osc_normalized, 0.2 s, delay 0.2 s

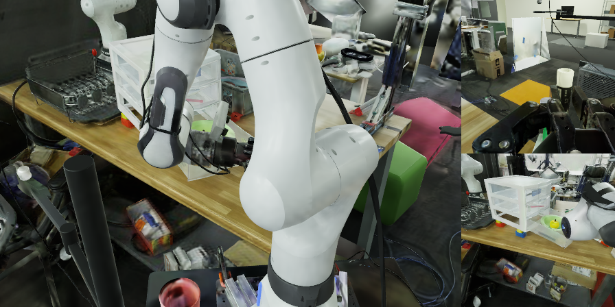R 346 -25 204, -17 -98 -9, -98 17 -1, 17. Camera -531 169 793, 84 -7 -54, -8 -100 0

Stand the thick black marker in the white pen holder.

[-0.012, 0.019, -0.067, 0.000, 0.000, 0.000, 1.00]
